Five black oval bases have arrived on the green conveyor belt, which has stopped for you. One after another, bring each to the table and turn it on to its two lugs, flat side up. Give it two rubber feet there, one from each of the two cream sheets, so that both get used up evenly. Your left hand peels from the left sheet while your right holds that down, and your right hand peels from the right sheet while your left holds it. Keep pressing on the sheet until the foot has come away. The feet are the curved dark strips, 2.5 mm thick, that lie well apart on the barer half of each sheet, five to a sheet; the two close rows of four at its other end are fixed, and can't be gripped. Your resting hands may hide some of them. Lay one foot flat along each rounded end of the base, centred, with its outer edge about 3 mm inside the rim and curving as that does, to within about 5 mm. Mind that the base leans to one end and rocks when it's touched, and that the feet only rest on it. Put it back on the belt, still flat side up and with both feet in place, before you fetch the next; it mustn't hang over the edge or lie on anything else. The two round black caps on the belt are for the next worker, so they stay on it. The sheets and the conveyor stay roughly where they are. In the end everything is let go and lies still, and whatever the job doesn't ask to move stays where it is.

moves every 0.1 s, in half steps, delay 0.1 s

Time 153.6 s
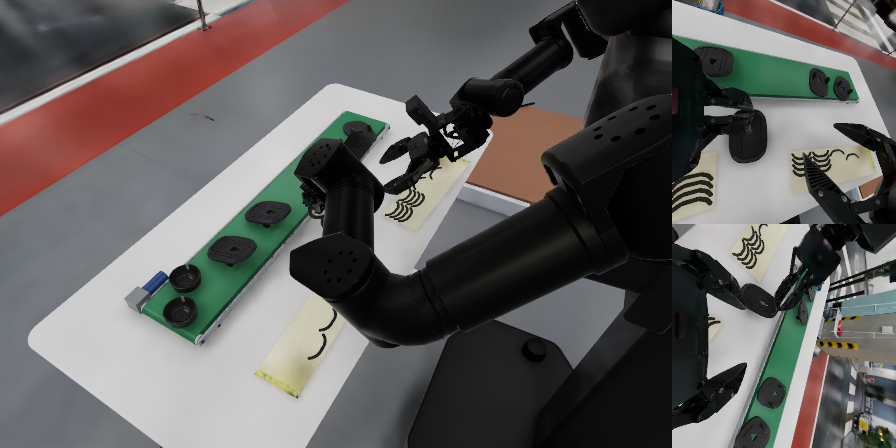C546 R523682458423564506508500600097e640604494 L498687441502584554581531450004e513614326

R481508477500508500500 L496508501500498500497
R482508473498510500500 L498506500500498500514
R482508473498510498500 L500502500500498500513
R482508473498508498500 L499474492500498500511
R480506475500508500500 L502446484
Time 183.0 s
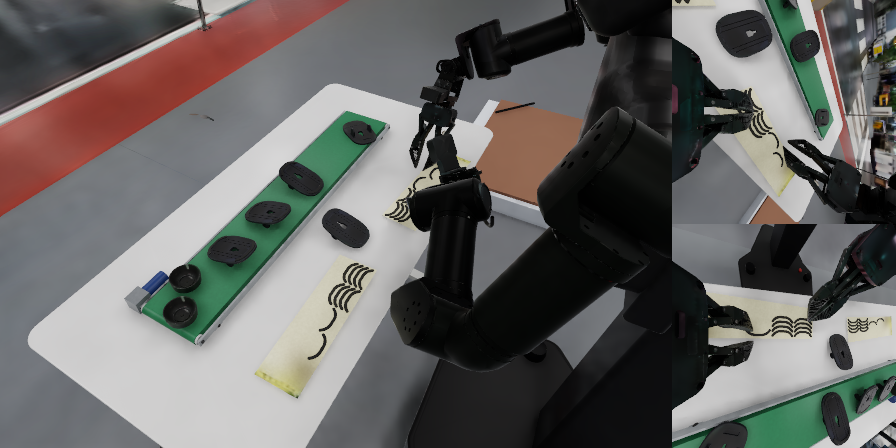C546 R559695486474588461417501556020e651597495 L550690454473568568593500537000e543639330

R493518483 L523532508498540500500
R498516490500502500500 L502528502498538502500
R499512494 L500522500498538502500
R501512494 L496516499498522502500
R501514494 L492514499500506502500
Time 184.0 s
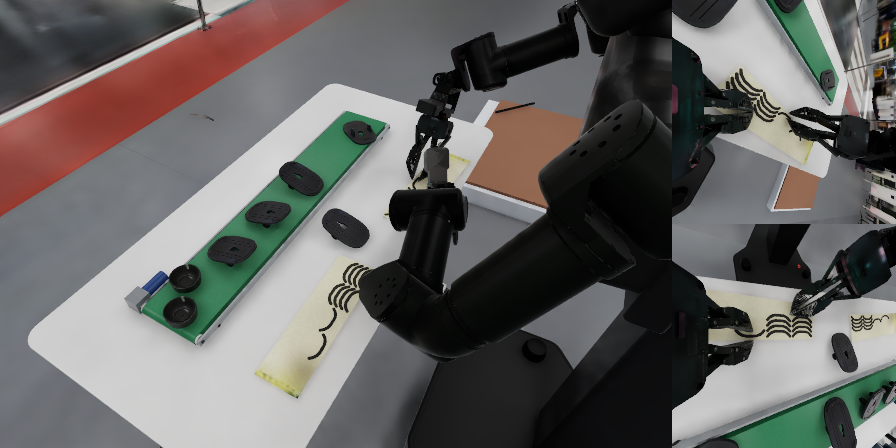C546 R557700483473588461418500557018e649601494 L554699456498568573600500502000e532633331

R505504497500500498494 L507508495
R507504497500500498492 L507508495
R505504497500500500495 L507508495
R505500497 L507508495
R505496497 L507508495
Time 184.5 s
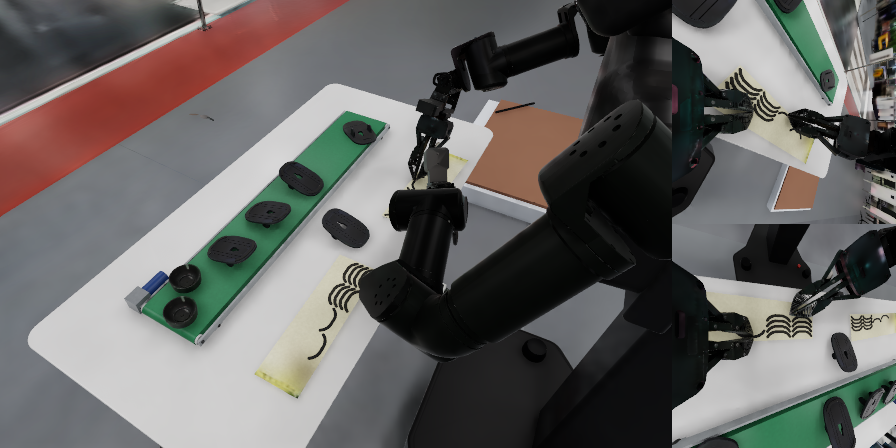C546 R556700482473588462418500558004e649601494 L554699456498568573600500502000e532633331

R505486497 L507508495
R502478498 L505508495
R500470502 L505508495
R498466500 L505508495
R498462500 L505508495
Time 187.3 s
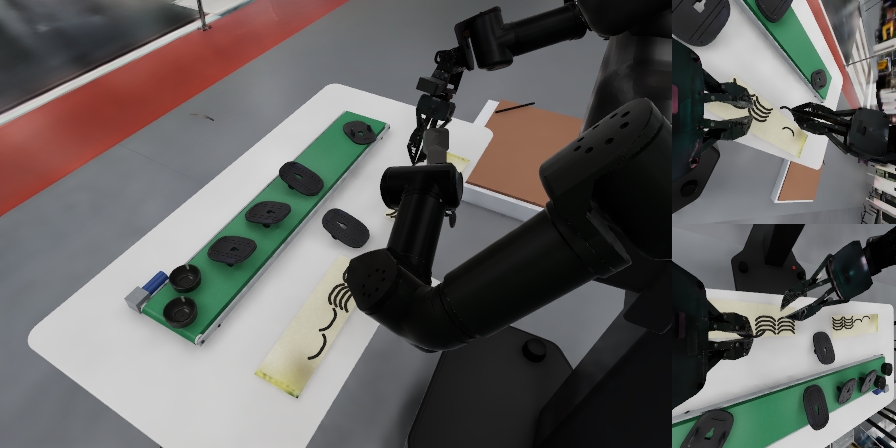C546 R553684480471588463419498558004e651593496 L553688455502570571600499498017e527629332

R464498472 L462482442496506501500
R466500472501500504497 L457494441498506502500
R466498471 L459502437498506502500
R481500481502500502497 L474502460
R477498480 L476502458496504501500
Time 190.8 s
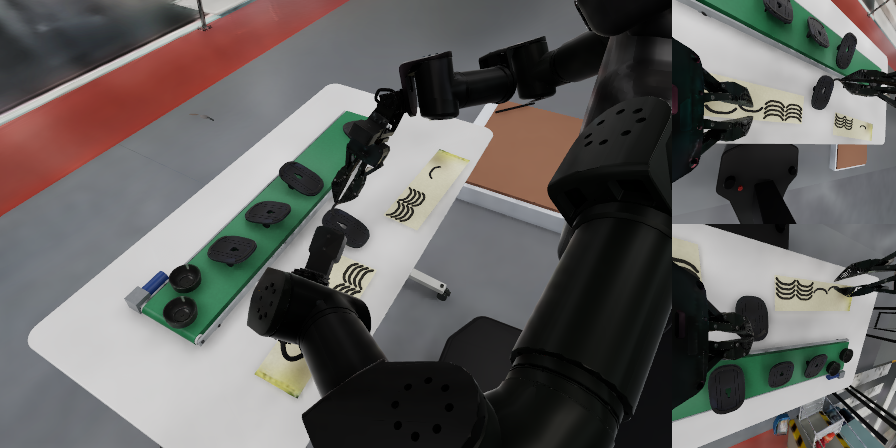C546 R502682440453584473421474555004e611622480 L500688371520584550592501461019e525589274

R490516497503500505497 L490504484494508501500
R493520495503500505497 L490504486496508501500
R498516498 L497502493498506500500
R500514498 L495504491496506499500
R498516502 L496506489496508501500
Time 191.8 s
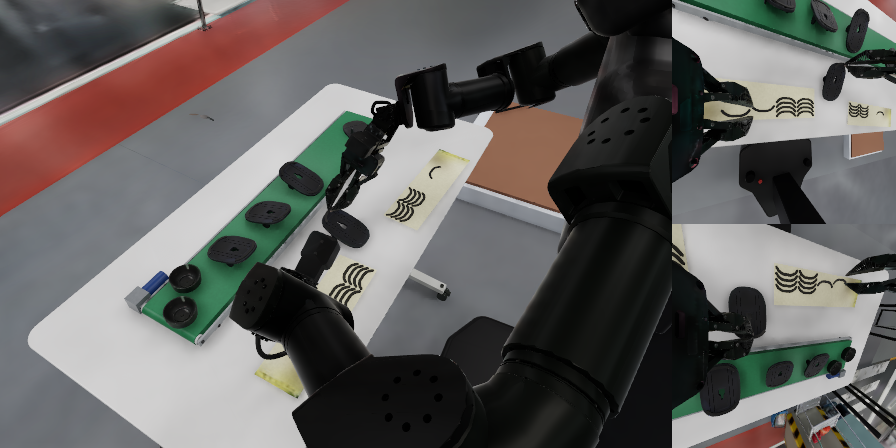C546 R499687440450583475422469554004e611624478 L496690365524588541587499450019e523591276

R500506498 L500502500
R500506500
R500504498
hold
hold
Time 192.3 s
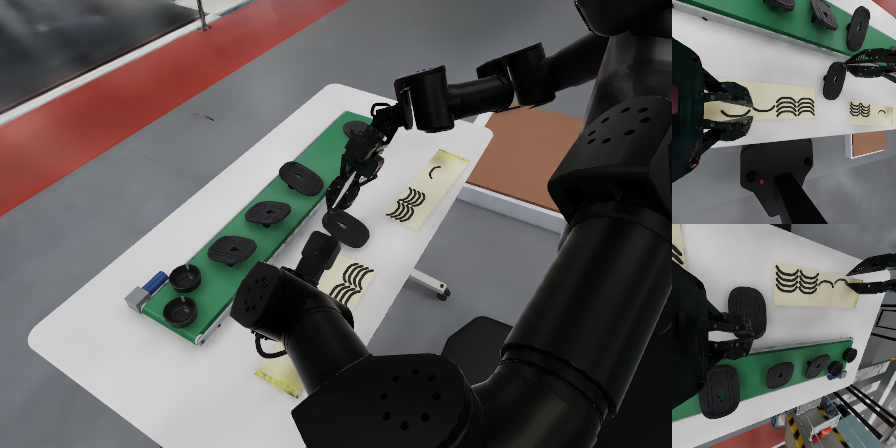C546 R499688440450583475422469554004e611625477 L496690365524588540586500449019e523591277

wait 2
R499502504
R499504506
R499506506500502500497
R499506506
R499502504
hold
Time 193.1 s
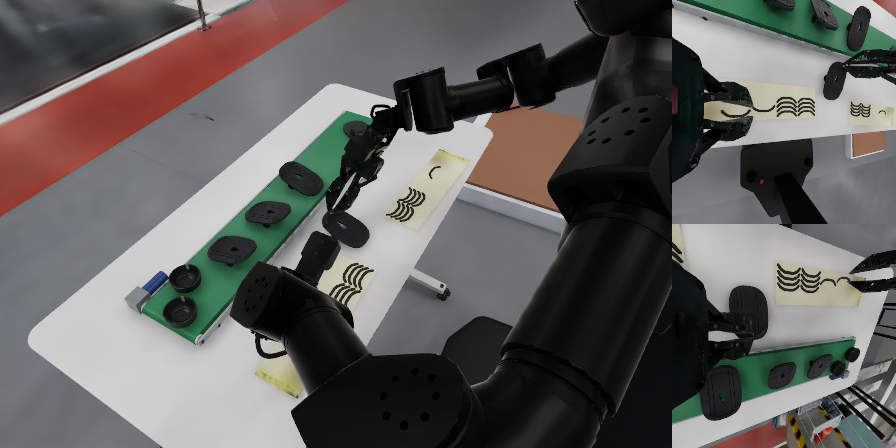C546 R499689441450583476422470555004e611625477 L496691365524588540586500449019e523591277

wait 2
R496500499
R496500499
R496500499500502500514
R498498500500502502513
R502472490500500502511
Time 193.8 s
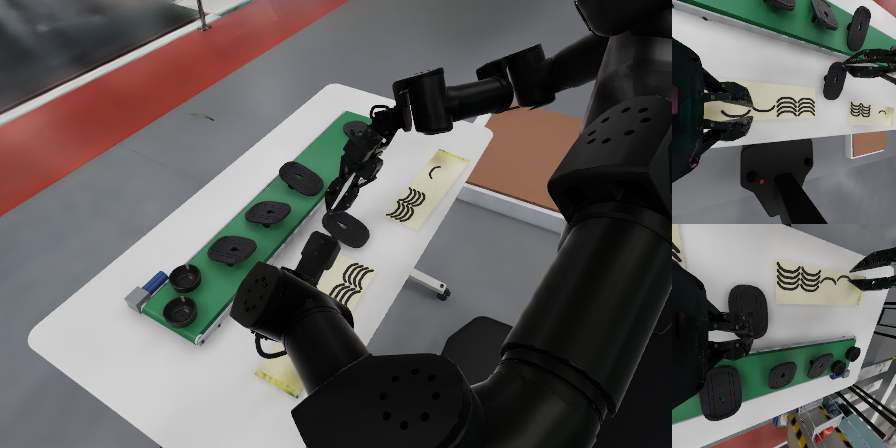C546 R498690441450583476423469555009e610625477 L496691365524588540586500449019e523591277

R507448479500500500505
R503460454494500501500
R500486433490500500500
R506506422486502498500
R504502450492500499500
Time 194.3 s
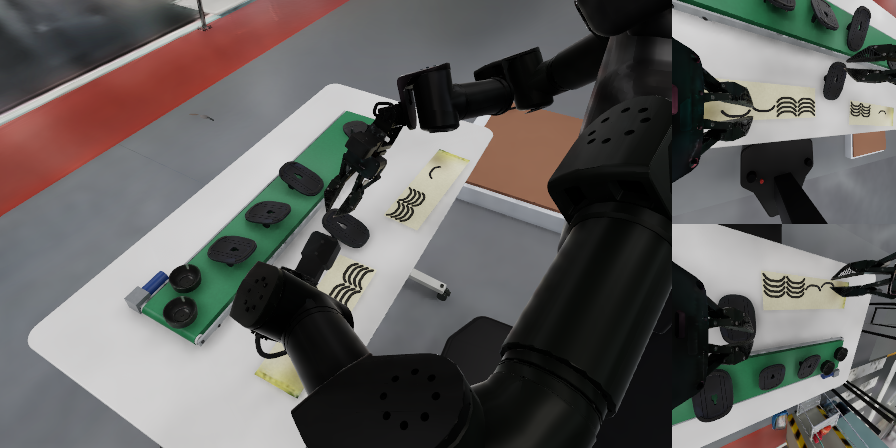C546 R499684433450582473423472557016e609626475 L496691365524588540586500449019e523591277

R503508452492500499484
R503514442490502498484
R506518422486502498490
R505512454490502498500
R505512454490502497500 L505504507
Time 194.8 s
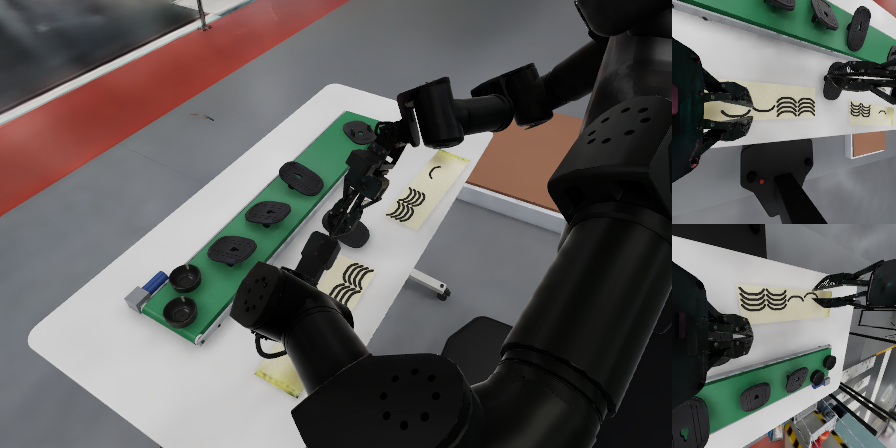C546 R500686417450580466424478561000e607632467 L496691365524588540586500449019e523591277

R501516443490504498500 L508508513
R504518422486502498500 L513510520500500498500
R507514453490500497500 L510506512
R504520462488502498500 L512512516500498498500
R501530456484504498500 L515520523
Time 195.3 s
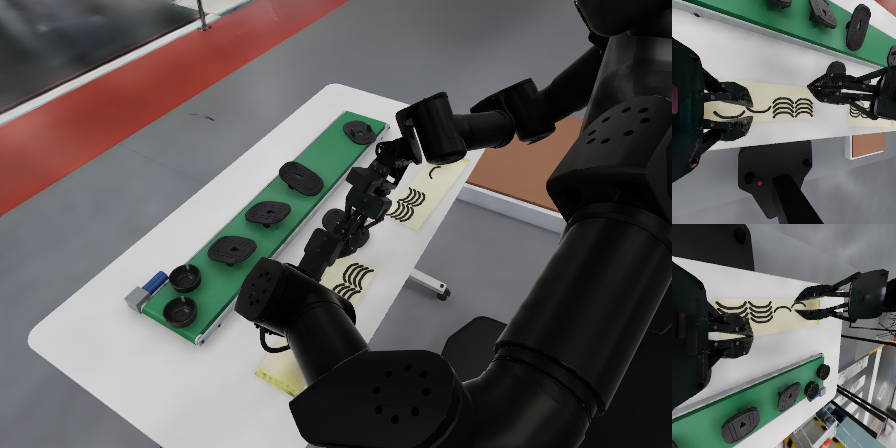C546 R500689404450577460425485564000e607636460 L497692368524588540587500450019e522593278

R506540458481504495500 L519522521500498498500
R503536478480504497500 L514520512
R503530496480506497500 L509516505
R502524498481506495500 L508514503500498500500
R500518502488504496500 L504514501
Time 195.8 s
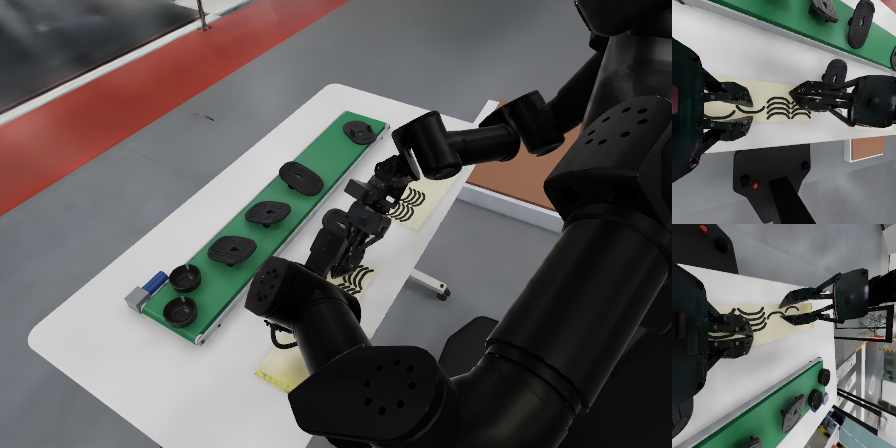C546 R501697397451570449426498568000e611640455 L499696372523588541588500452019e521596281

R500516502 L506514499
R502514500e498496510 L504514501
R502516498e496494512 L504512499
R499510504 L506508499500500498490
R501508506 L504504499500500498490
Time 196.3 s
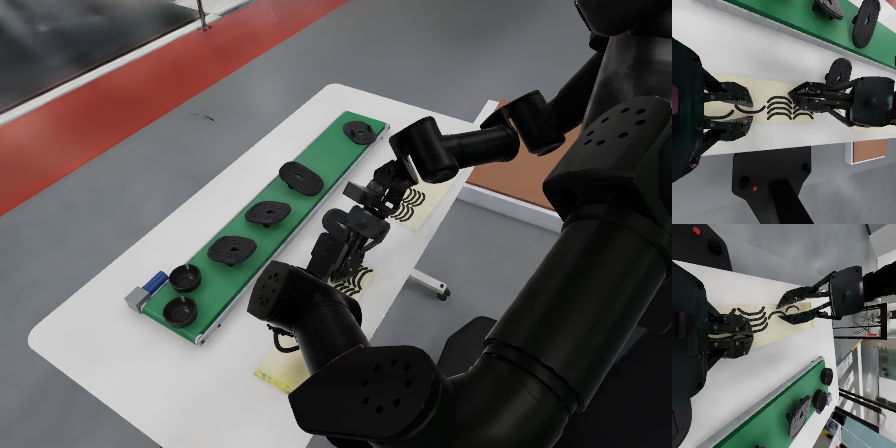C546 R500700396450568446427501569000e611640455 L499699373523588541588500452018e521597282

R505508505 L504502501500500500489
R505508505 L504504499500500500494
R505508505 L504504499500500500492
R505508505 L505504497
R505508505 L503500496
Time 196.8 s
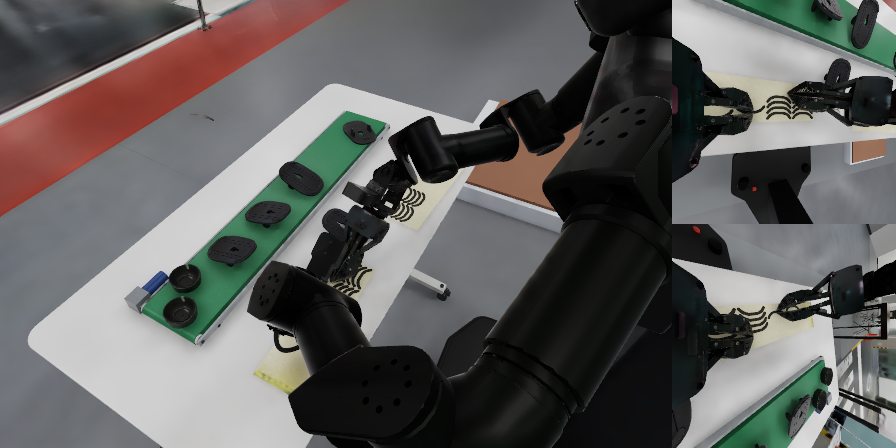C546 R500700397450568447427501569000e611639455 L499699373522588542588500452004e521597282

R504508503 L503494496
R504508503 L505486497
R504508503e496494512 L502478498
R504508503e496494514 L498468500
R505508505 L496462501
R505508505 L498460502
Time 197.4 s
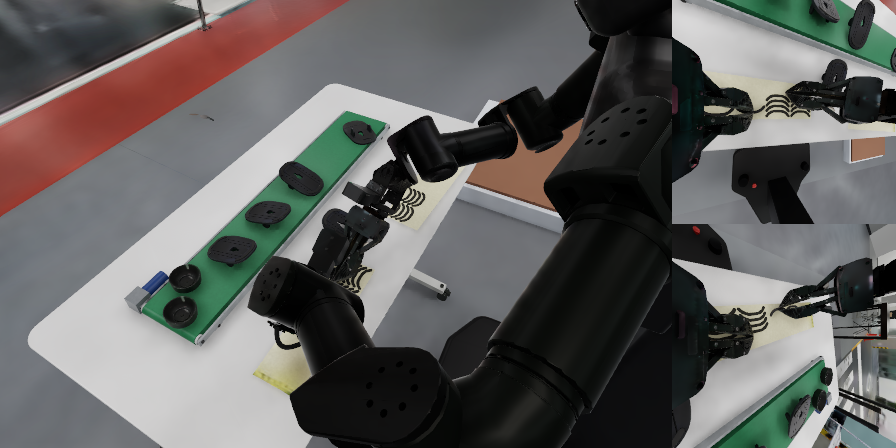C546 R500700396450568447427501569000e611639456 L500695372523588541588499452004e521595280

R505508505 L498462502
R505508505 L498472502
R494492513 L498470502
R482478524 L500462500
R483478520 L496472501
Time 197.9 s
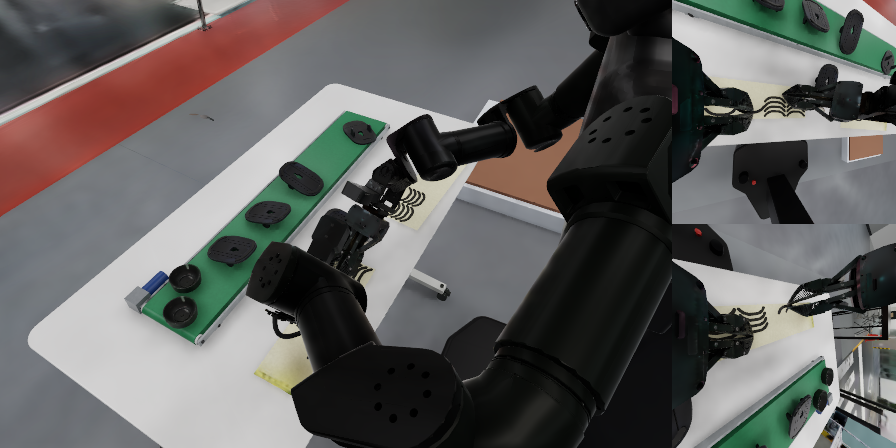C546 R500699398451569447427501568000e610638457 L500688372523588541588499452004e522592278

R485482506 L496488501
R494490497 L500496500
R495490495 L500496500
R495490495 L500496500
R495490495 L500496500
R494490497
R494492497
R496496497
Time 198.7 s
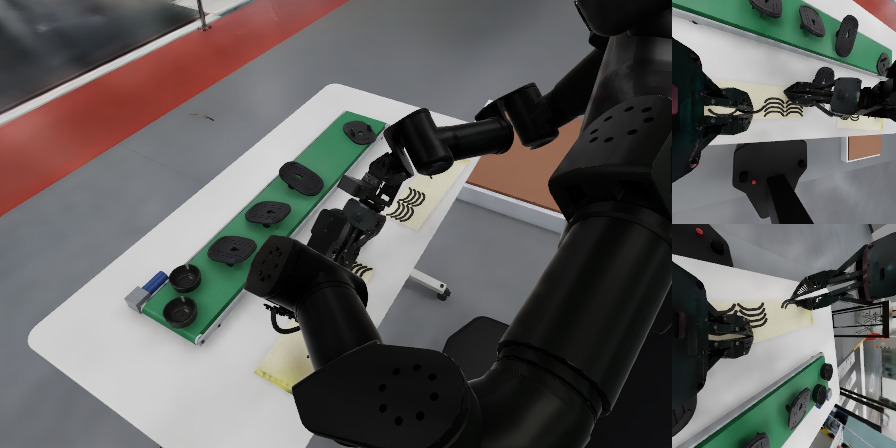C546 R498698400451570447427501569000e609637458 L500685373523588542588500452004e522591278

hold
hold
hold
R501470504500508500500 L506494515502500502497
R501442506500516502500 L512488528503502507497
R510438524499516504500 L521490550505504507497
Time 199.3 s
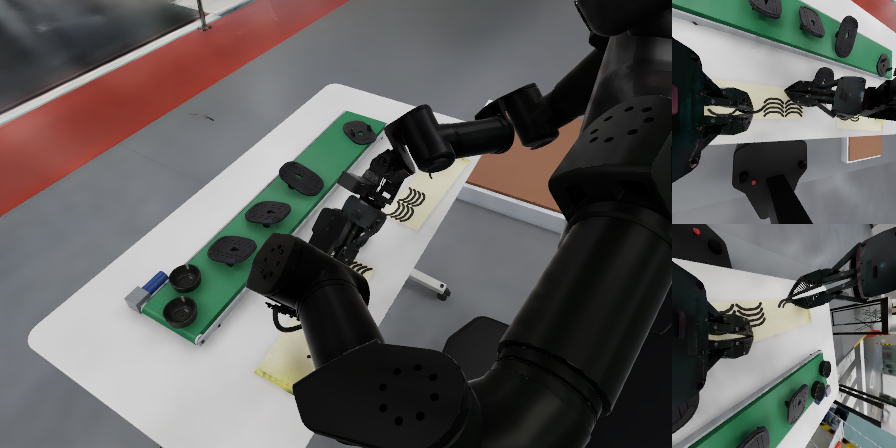C546 R498694400449569449430501572000e610638458 L501684374521588542588501453004e521591278

R526456544498514502500 L525498561505502505497
R529468559500514500500 L528502565503502505497
R531480563500514500500 L530504565503502505497
R532490566500514502500 L532504570505504505497
R538502571500514500500 L532506566503502505497
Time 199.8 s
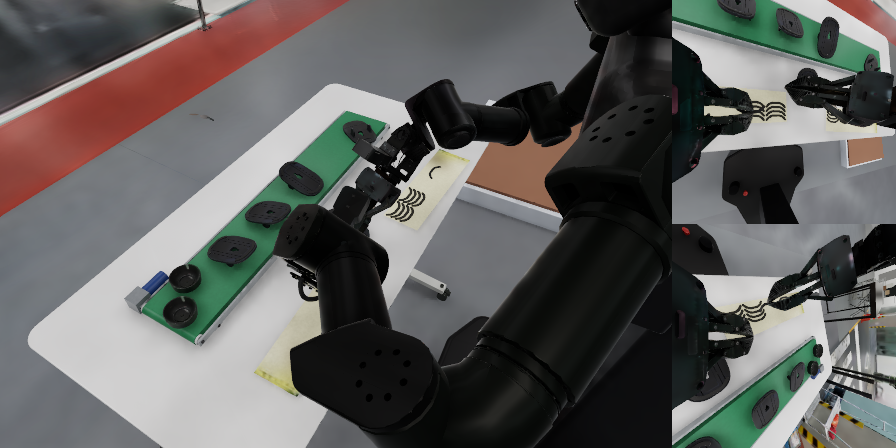C546 R503683412441568456440500580000e619638461 L506684388517588544587507452004e518596284

R526502542500508500500 L522504542
R524500544500510500500 L524502544504502503497
R528498555500512500500 L522506556503502505497
R534502570500514500500 L534506568503504505497e494544552
R524502544500508500500 L522504544e499532532
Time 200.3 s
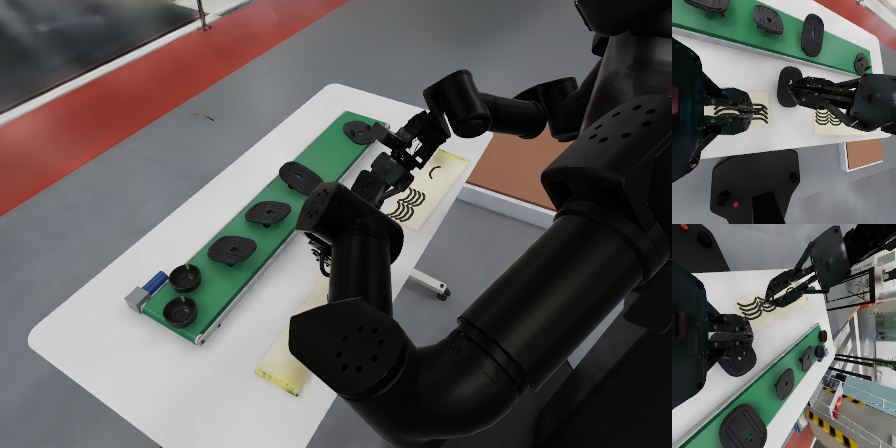C546 R510682426437567461448500585000e630637465 L511685401514588546586512451004e515602293

R526502544500510500540 L526504542504502501497
R530498555500512500540 L525506550503500505497
R531502561500514500540 L528506553
R529500559500516500540 L531508549503504505497
R531502559500520500540 L524508552505502507497
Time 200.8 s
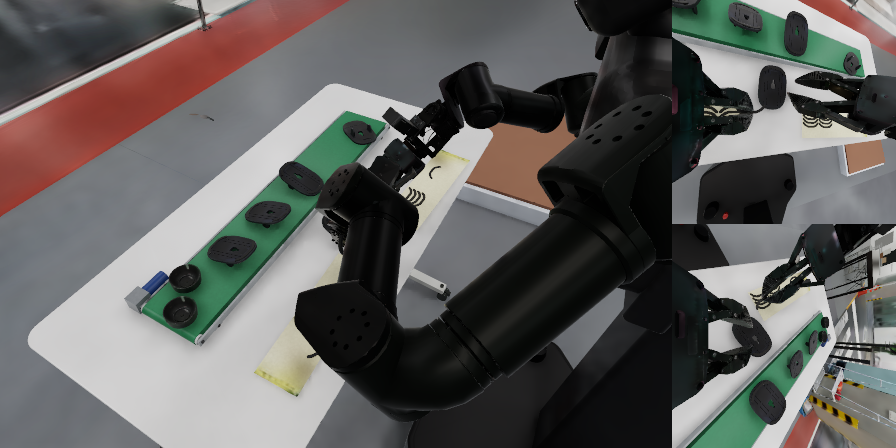C546 R516682439433567468457500590042e640636466 L517686414512587548586516451004e515609303

R528502555500520500540 L525508546503502507497
R526502544498520500535 L520510540503502507497
R521502536498520500523 L516512531505502507497
R520502527500520500512 L512514526505502507497
R515502521500520502500 L511518518503502507497
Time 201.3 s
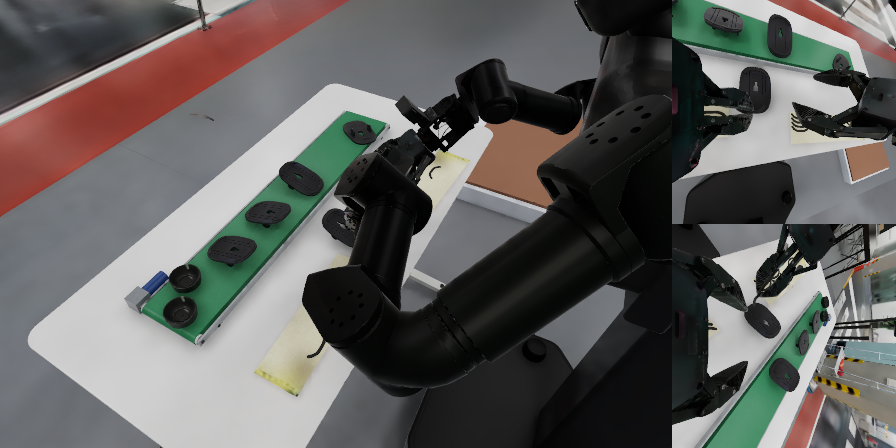C546 R521681451427566480473500596094e649636462 L520687424506586551584524450004e515614311

R513502518498520502500 L510516516503502507497
R512504516498520500500 L506518511505502507497
R512502516498520500500 L505518509505504507497
R507500507500512500500 L506516503
R507502507500512500500 L502514500
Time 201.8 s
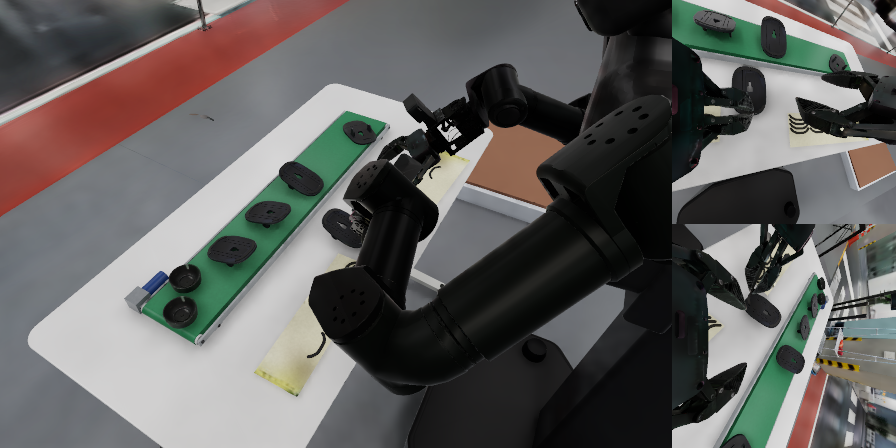C546 R524681456424565492490500600097e652639453 L521690427502584554581531450004e516616313

R506502511500516502500 L501514504
R509504507498512500500 L503514505
R509502507498512500500 L503514505
R508500513500516502500 L501516504
R507502507500512500500 L502514502
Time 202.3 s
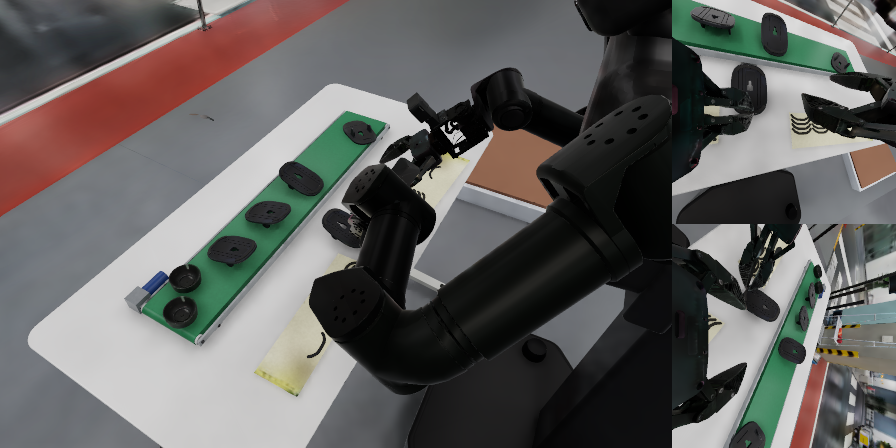C546 R525681458423564501502500600097e653641447 L520693427502584554581531450004e516616313

R506504503 L504508501
L506504501
L506504503
L506504503
L504504501
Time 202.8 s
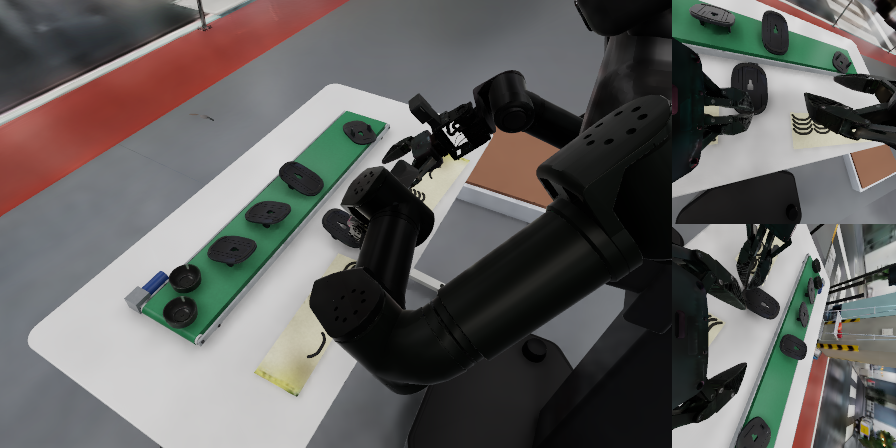C546 R525681459423564504506501600097e654641444 L520694427502584554581531450004e517617313

L504502501
hold
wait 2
R491504491500504500500 L498506502
R485506481500508500500 L497512504500498500497
R481508469498508500500 L497514504
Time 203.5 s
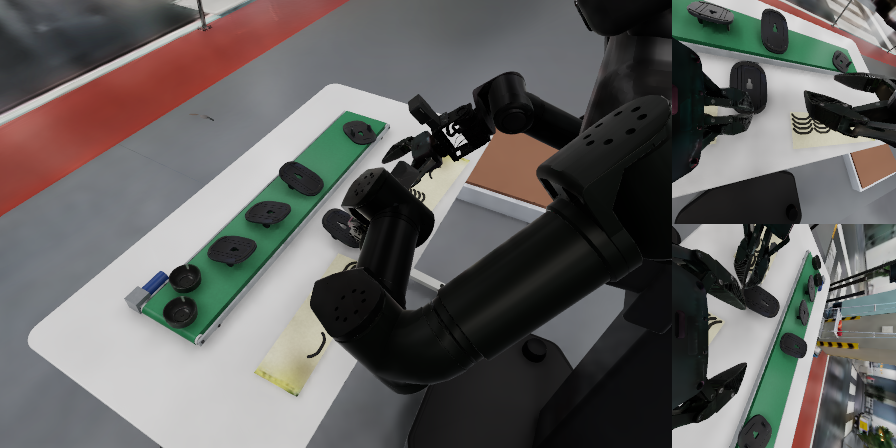C546 R525681459424564506508500600097e653642443 L520695428502584554581531450004e517617314

R478508470498510500500 L499512504
R478508470498510500500 L498506502500498500514
R478508470498508500500e476508484 L502502500500498500513
R478508470498508500500e477506490 L501472494500500500511
R478506472498508500500 L500440490
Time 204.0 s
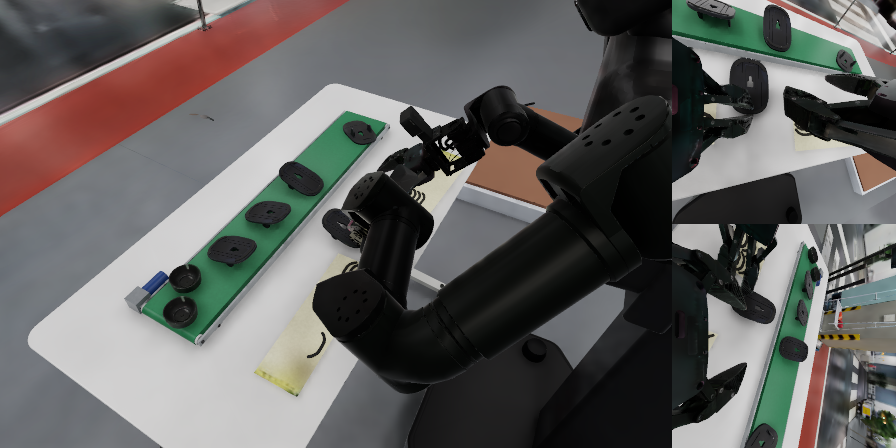C546 R520684453425565513518500598097e647645435 L520697428501584554581531451013e517618313

R480506473498506500500 L473438476502494498500
R483506477500506500500 L455454463505488495500
R485506481500506500500 L447466451503484492500
R488502484e490500515 L470478471503492496500
R488502486498502500500e489500521 L468480471503492496500
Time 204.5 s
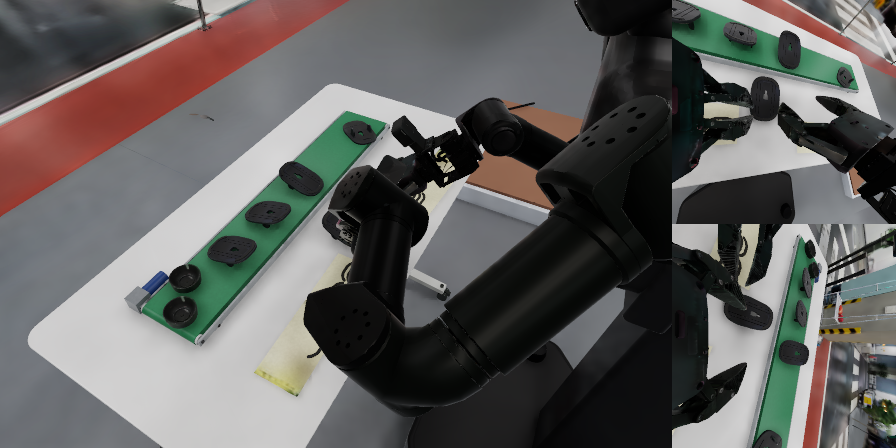C546 R517685448426565518523500597097e644646430 L514687420500583555586528457016e516613305

R487504492502504498500 L462480458503488492500
R485504481500506500500 L447480451503484494500
R482506475498506500500 L452478456505482493540
R480508473498508500500e478504499 L452478456505480491540
R478508472498508500500e477502505 L452480458505478491540
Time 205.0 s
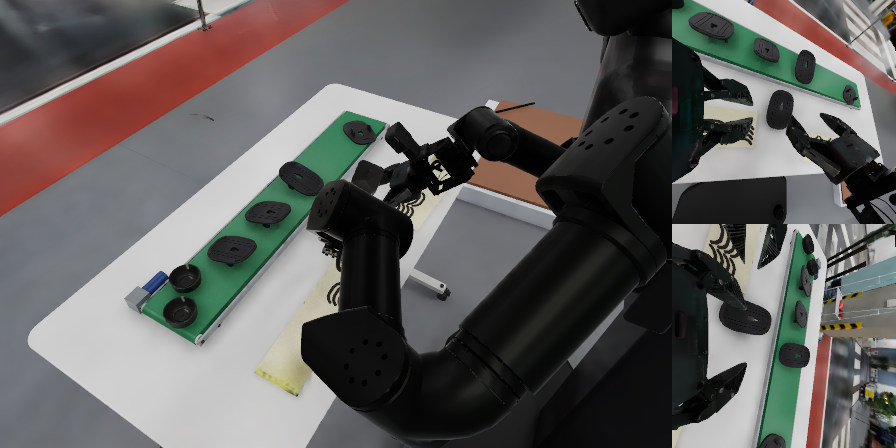C546 R513686444427565522529501596097e640647429 L504682410499582558592523469034e518608294

R480510475500508498500 L459484465505478491540
R480508475500508500500 L468488471503478490540e516500476
R480506473498508500500e478502499 L471488475503478490531e517504480
R485508479500508498500e480502509 L477490480506478489518
R484506485502508500500 L478492483505478491507
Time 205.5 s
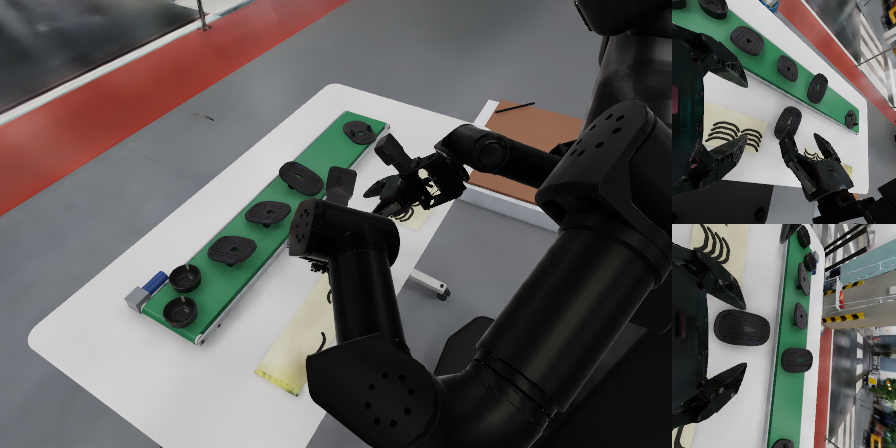C546 R510689439430566527537501593097e635647427 L496679403495580560598516487089e522606287

R488508484500508500500 L480494485503478490500
R491510482498508500500e483500503 L484494485503480490500
R492510487498508500500e483500516 L484492487505480491500
R491510493500508498500 L486494486503480490500
R491506493 L487496490503486494500
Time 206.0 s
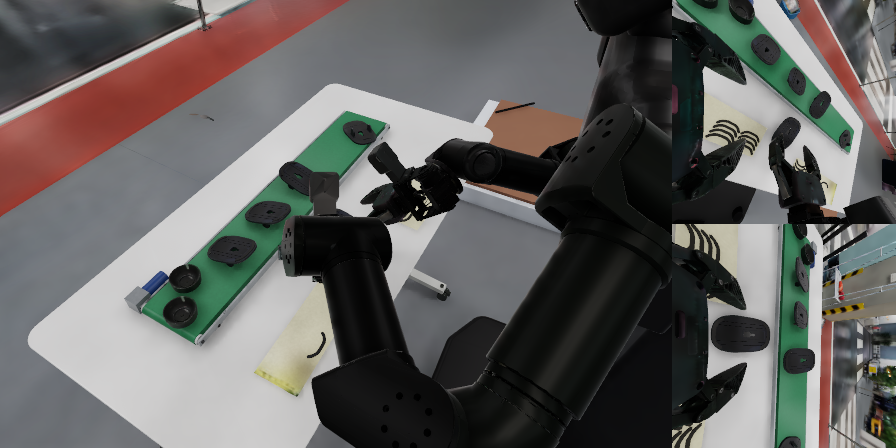C546 R507691436433566534546501589097e631647428 L492677399491577563600505507096e524607284

R493508491500504500500e489500519 L487496490503486494500
R496512497500506500500e490500529 L487494490503484492500
R498512500502504500500 L487494490503488494500
R496504497 L491498493500494498500
R498502498e497500510 L494498497
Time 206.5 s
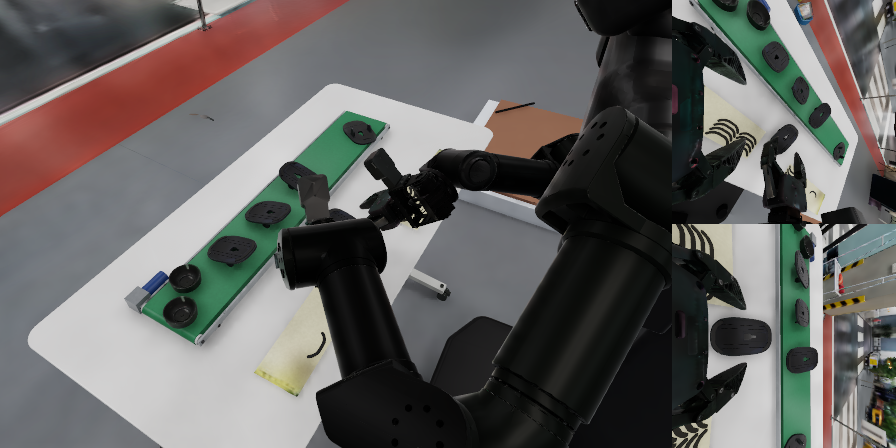C546 R506693435435566537550501587097e629647430 L490676398488576563598500518096e526607283

Re496500512
L498496502
L498496502
hold
hold
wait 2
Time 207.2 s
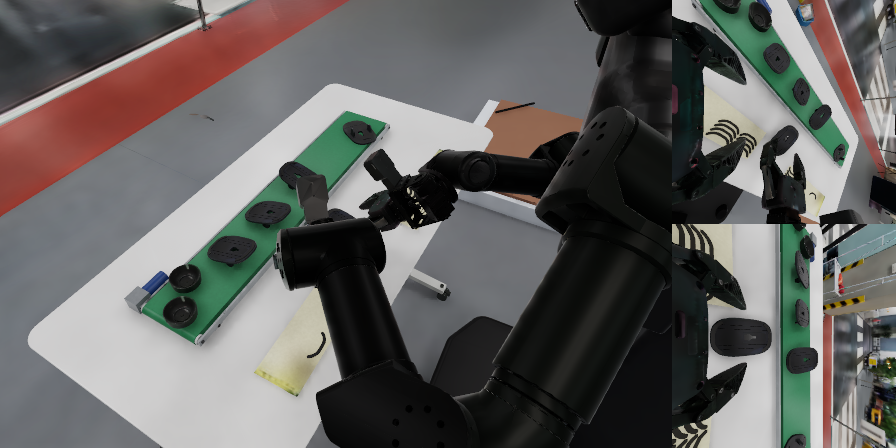C546 R506693435435566537550501587097e629647431 L490676397488577563598500519096e526607283

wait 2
R498508502
R495516503500502500500
R495520503
R496518501e487496534
R496514501e485496542
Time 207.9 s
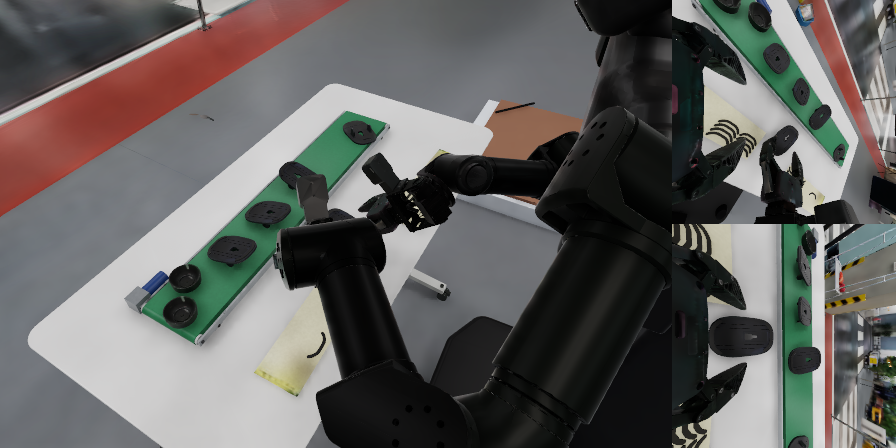C546 R505696435435567537551501586097e628647431 L490676397488577563598500519096e526607283

R495512509
R496508501
R496510501
R496512501e486496528
R496508501e485494534
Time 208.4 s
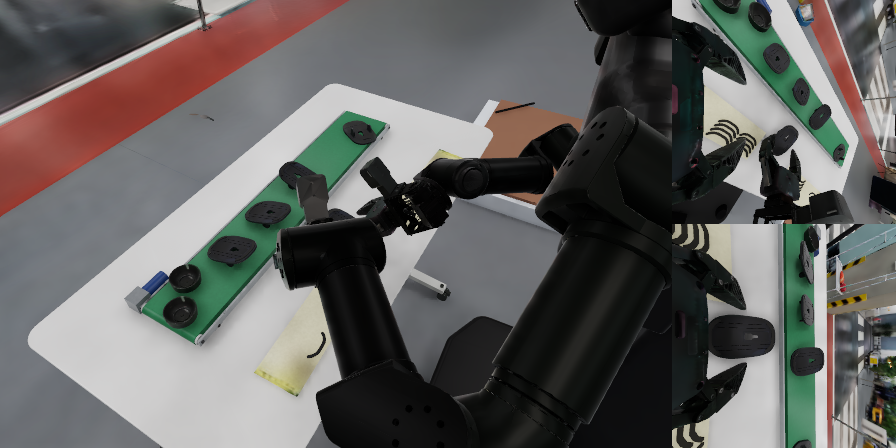C546 R505699436435566538551501586097e627647436 L490676397488577563598500519096e526607283

R497502504502500498489
R498498500500500500489
R498500498500500500487
R500500498500500500492e493496521
R500500498500500500493e492494525
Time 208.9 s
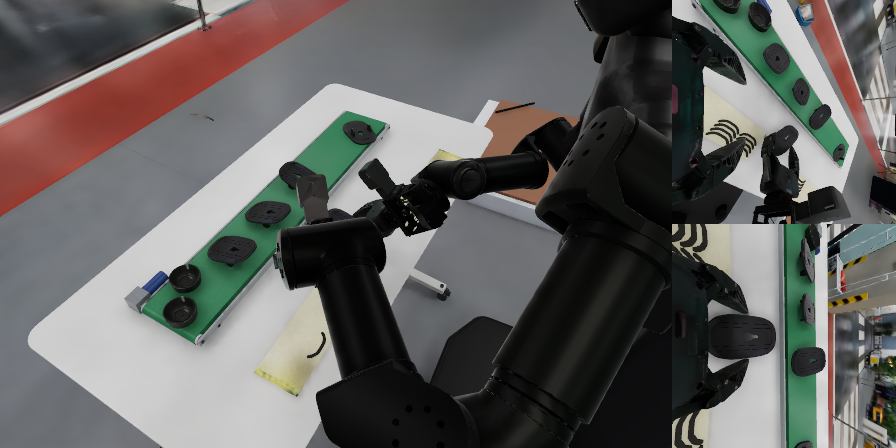C546 R504700436436567538551501586085e625646441 L490676397488577563598500519096e526607283

R498498502502498500495
R500500500500500500488
R500500498498502500489
R500502498498500500490
R500502500500500500490e493496517
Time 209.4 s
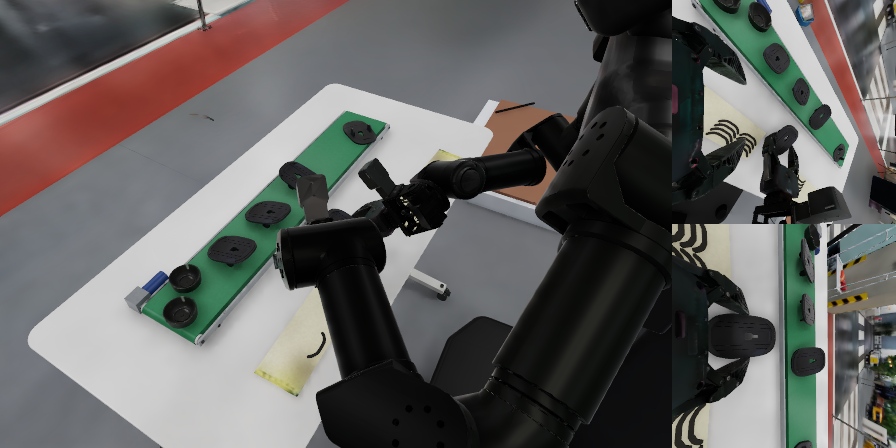C546 R504700436436567538551501586080e624645443 L490676397488577563598500519096e526607283

Re495496517
hold
hold
hold
R502494500497500495490 L500498502506488503500
R502486500495500493490 L497496504510476503500
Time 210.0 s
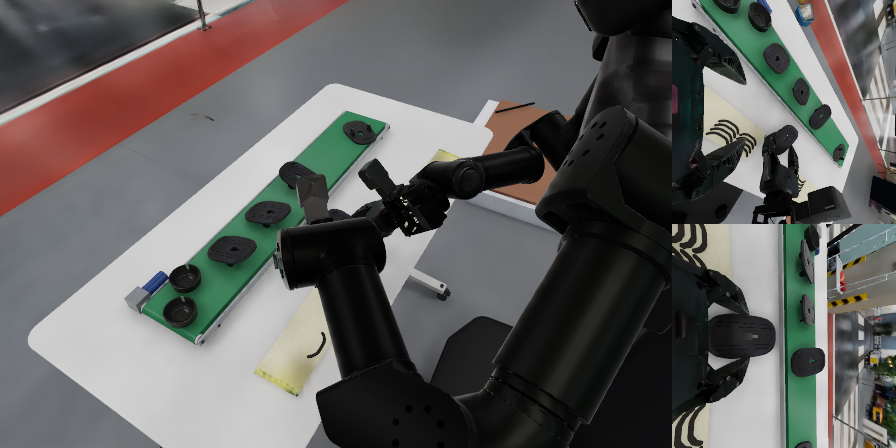C546 R504700436436567537551501586080e622645445 L489676398486576563598500521096e526607282

R500470500494500489490 L506502499510472502500
R498456500492500487490 L502500498512472504500
R491438509488500486490e456488522 L506500501512472504500
R491434517486500484490e447482526 L506500501510472502500
R484434538492502487490 L508500503512472502500
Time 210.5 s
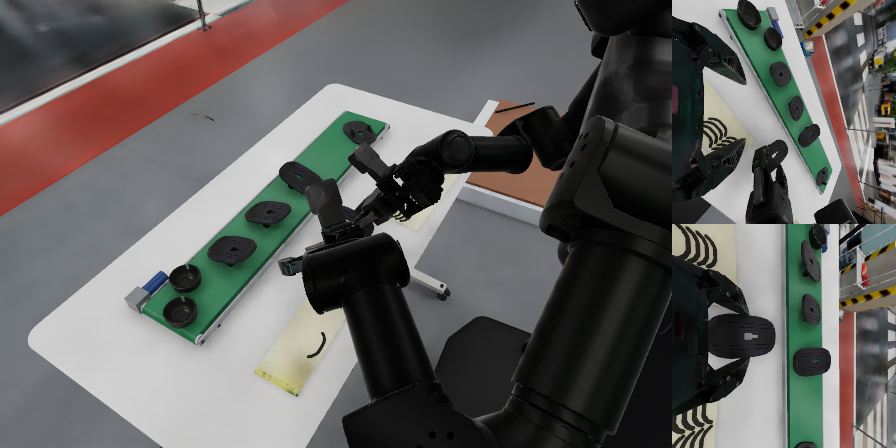C546 R507693436447579530551501586080e617643448 L488674398466569564589502546096e533611279

R483444542494502489490 L506498503512472504500
R486460552 L510502503513482492500
R484468562e488476551 L509500505519490483500
R489484573e497474560 L498500500521492481500
R488490579 L499504496519494481500
